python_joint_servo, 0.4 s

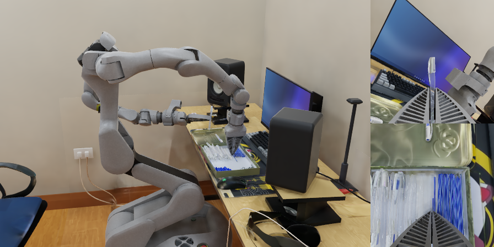R joints 19 -7 -144 -61 72 -17 47, 580 -30 17, -1 22 -98, 100 6 0, 0. L joints 121 31 19 -124 -47 -18 4, 480 100 158, 95 -31 4, -28 -77 57, 7. Camera 108 -1759 819, 13 93 -34, 99 -13 0
right.servo_j([0.325, -0.119, -2.507, -1.073, 1.260, -0.293, 0.823])
right.gripper.move(0.000)
left.servo_j([2.104, 0.540, 0.325, -2.171, -0.820, -0.315, 0.063])
left.gripper.move(0.007)

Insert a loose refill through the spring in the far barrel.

right.servo_j([0.349, -0.189, -2.542, -1.122, 1.234, -0.251, 0.816])
left.gripper.move(0.001)
